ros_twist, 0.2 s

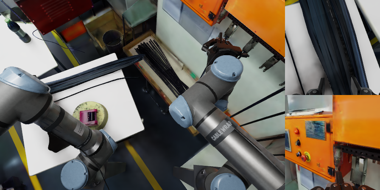R 566 -244 515, 98 -17 -10, -17 -98 0, 0. L 446 742 99, 14 24 -96, 98 12 18, 45. Camera 78 6 1071, 36 6 -93, 8 -100 -4

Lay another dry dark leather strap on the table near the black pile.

right_twist: {linear: {x: 0.000, y: 0.000, z: 0.000}, angular: {x: 0.00, y: 0.00, z: 0.00}}
right_gripper: {position: 0.000}
left_twist: {linear: {x: 0.138, y: -0.260, z: 0.048}, angular: {x: 0.18, y: -0.32, z: -0.64}}
left_gripper: {position: 0.045}
